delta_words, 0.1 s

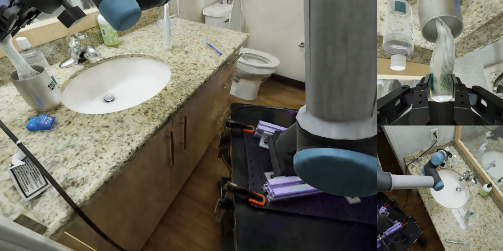R -416 167 450, -80 57 -21, 16 -14 -98, 29. Camera 372, 3 72 69, 100 -4 0

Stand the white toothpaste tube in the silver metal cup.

R right 1 down 25 tipaway 0 close 10
